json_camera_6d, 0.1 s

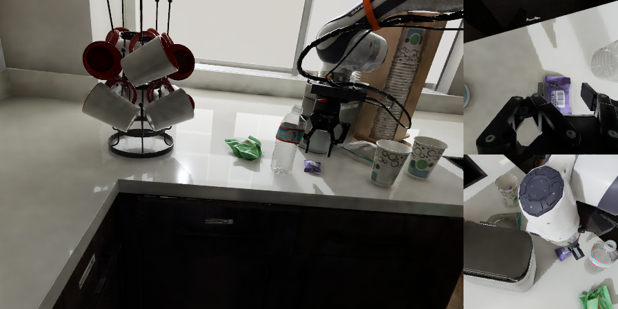R 244 -6 859, -19 98 8, -96 -20 18, 58. Camera 385, 11 -90 -41
{"arm": {"position": [0.244, -0.006, 0.859], "rotation": [-0.195, 0.040, -0.980, -0.963, -0.198, 0.184], "gripper": 0.058}}

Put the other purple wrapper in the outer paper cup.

{"arm": {"position": [0.238, 0.030, 0.871], "rotation": [-0.226, 0.039, -0.973, -0.954, -0.211, 0.213], "gripper": 0.058}}
